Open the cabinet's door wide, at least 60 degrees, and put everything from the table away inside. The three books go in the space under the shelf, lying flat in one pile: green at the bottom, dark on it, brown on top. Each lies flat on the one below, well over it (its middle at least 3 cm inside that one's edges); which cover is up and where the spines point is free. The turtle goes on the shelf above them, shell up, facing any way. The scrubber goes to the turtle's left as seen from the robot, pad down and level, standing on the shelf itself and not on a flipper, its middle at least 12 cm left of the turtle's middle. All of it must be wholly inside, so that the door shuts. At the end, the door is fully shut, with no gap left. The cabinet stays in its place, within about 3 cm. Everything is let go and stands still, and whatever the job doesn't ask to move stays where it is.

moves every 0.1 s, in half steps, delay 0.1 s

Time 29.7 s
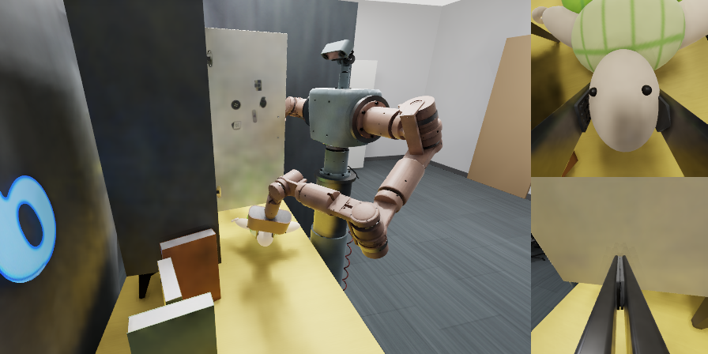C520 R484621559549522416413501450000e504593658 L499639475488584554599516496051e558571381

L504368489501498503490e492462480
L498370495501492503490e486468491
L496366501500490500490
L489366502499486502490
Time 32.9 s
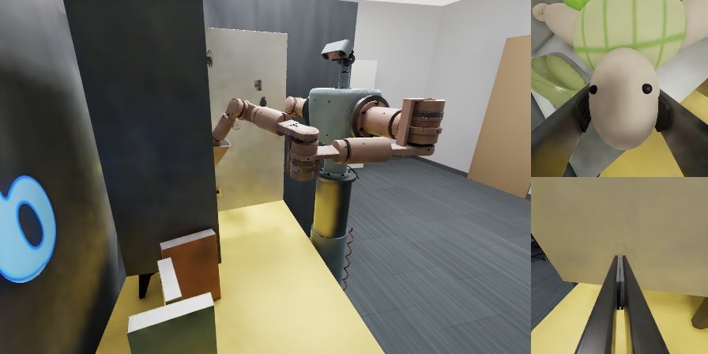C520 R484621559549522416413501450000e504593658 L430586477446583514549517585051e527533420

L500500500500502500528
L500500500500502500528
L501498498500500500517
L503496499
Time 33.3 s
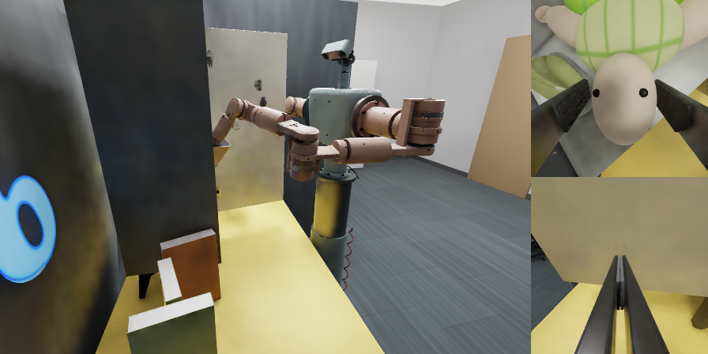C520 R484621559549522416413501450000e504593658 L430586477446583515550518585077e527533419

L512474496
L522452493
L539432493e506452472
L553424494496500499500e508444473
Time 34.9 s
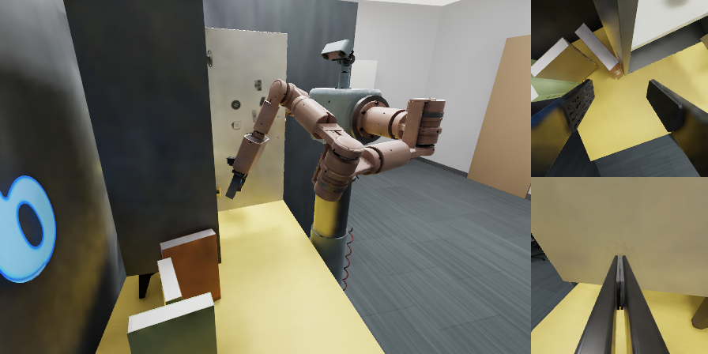C520 R484621559549522416413501450000e504593658 L474582430459591499515508599066e544536381

L484538371505472504495e551558452
L484540373505472504500
L481538374504472508500
L482538372503472510500
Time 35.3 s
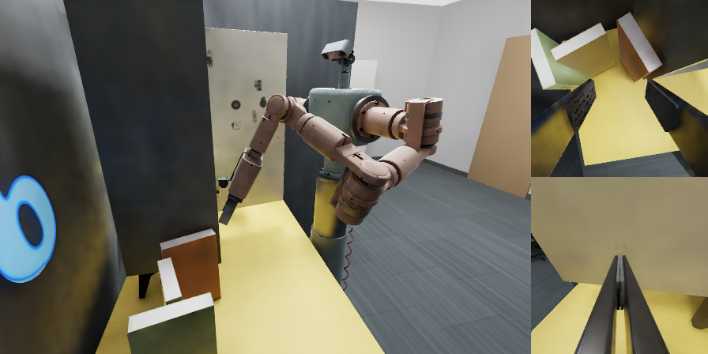C520 R484621559549522416413501450000e504593658 L470589405456589494495504600062e555546371

L482536371501474509500
L484536371501474509500e547540476
L485534376500474511500e545542482
L487534381500476511500
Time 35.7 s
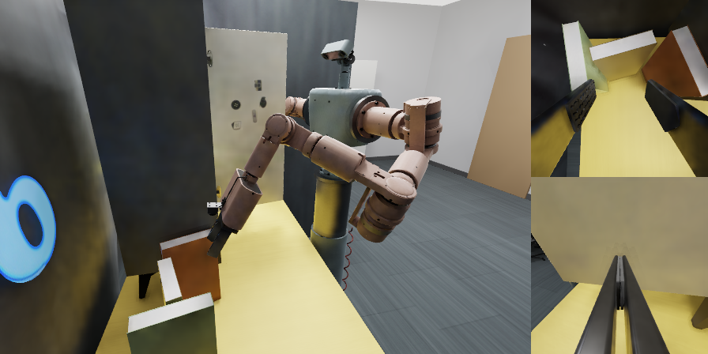C520 R484621559549522416413501450000e504593658 L465596380451586486476502597062e564552365

L491528399500480511500
L494522417499484508500
L496516446501490504500
L499508468501494503500
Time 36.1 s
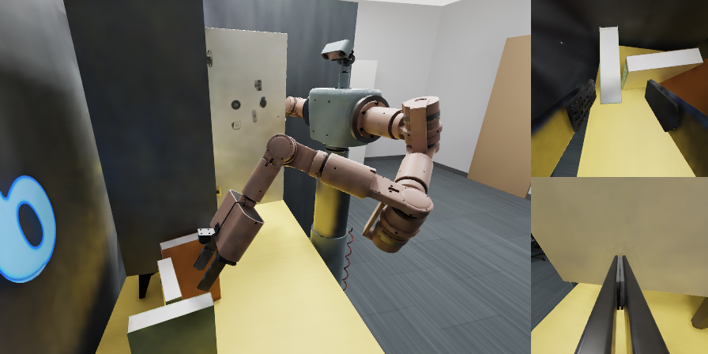C520 R484621559549522416413501450000e504593658 L463601363448583480464500593062e570556363

L501504485
L499502496
hold
hold
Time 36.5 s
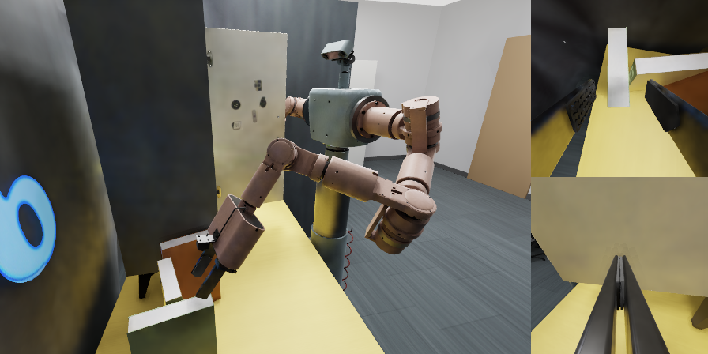C520 R484621559549522416413501450000e504593658 L463601361448583480463500593062e571557363

hold
L501510498
L499518497497498501500
L498540495
L496556494500496500500
L493556495
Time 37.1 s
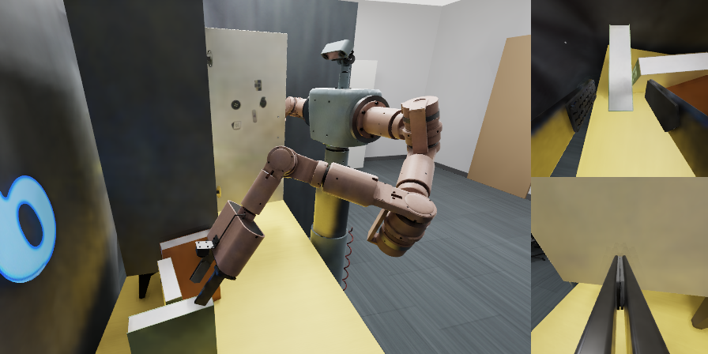C520 R484621559549522416413501450000e504593658 L463608359447582478461500592062e572559363

L491554497
L492542497
L494534498
L496522499
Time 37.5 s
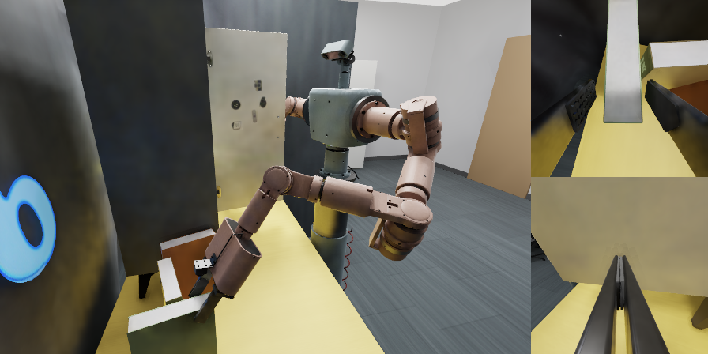C520 R484621559549522416413501450000e505593658 L461616359447582478461500592062e572563365

L496514499
L498506499500500500460
L500502500498500499460
L499500502500500500461
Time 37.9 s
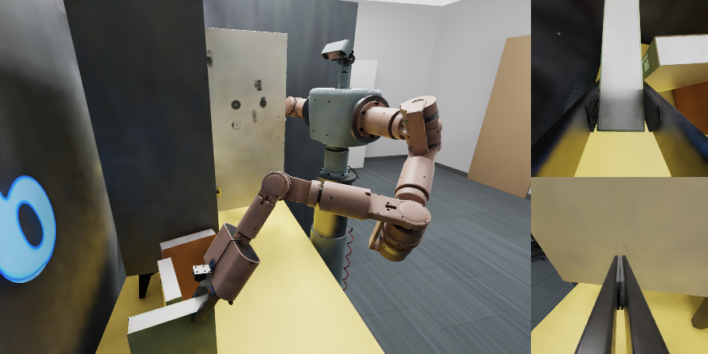C520 R484621559549522416413501450000e505593658 L460618358447582477460500592039e572564365

L499500502500500500462
L500500500500500500462
L500500500500500500462
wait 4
L503492499
L506486496
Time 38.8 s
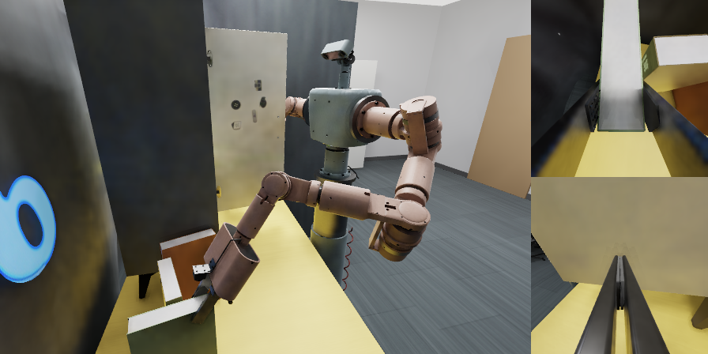C520 R484621559549522416413501450000e505593658 L460618359448582477460500592039e573564365

L522472487492508504490
L540460478485516507490
L562472469474526512490
L575490469467534516490
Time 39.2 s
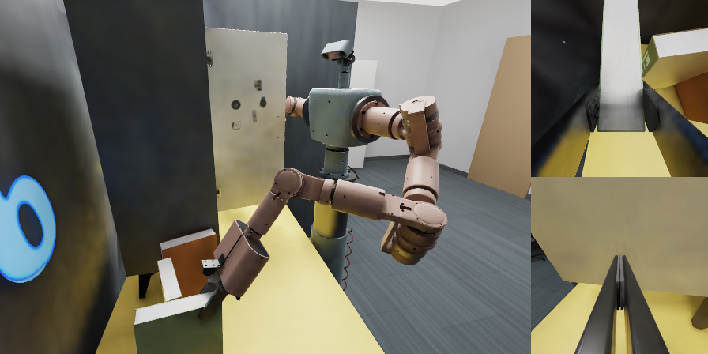C520 R484621559549522416413501450000e505593658 L467611356440576476472508596039e585563360

L587508476463538514490
L598524482460536511490
L601528491459538509490e651500494
L601532502458540504490e644488502
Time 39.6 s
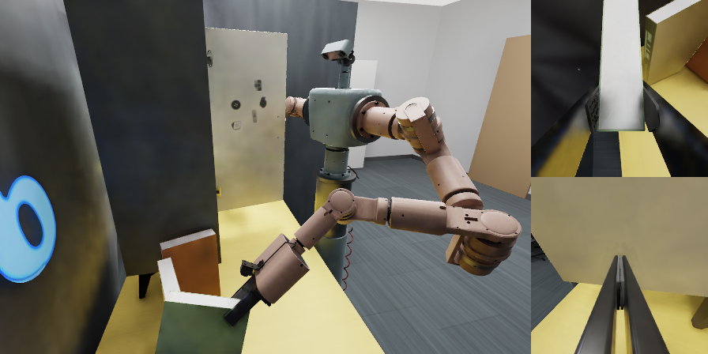C520 R484621559549522416413501450000e505593658 L485614353426562475498535594039e613563355

L598536516464540500490
L596540528463544497490
L589536542465546496490
L584536556469548493490
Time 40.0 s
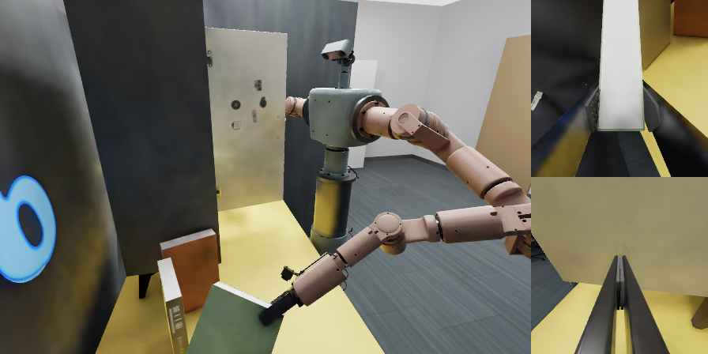C520 R484621559549522416413501450000e505593658 L503620359419556484525558578039e636557356

L575536576475550493490
L566528589476552496490e552476514
L555522609484552498490e543496517
L549518619491550501490
